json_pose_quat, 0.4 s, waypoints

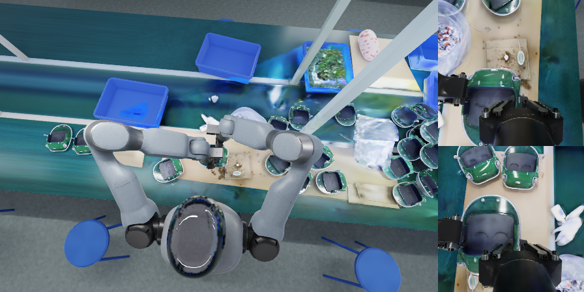R 437 -4 157, 0 19 -98, 100 3 1, 14. L 323 -11 161, 1 -23 -97, -100 -5 0, 12. Camera 74 -39 1262, 31 2 -95, 9 -100 1
{"right": {"position": [0.437, -0.004, 0.157], "rotation": [0.066, -0.692, -0.715, -0.071], "gripper": 0.014}, "left": {"position": [0.323, -0.011, 0.161], "rotation": [0.080, 0.720, -0.684, 0.086], "gripper": 0.012}}

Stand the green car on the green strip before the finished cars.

{"right": {"position": [0.436, -0.007, 0.155], "rotation": [0.065, -0.693, -0.715, -0.068], "gripper": 0.000}, "left": {"position": [0.325, -0.007, 0.186], "rotation": [0.082, 0.720, -0.683, 0.086], "gripper": 0.036}}
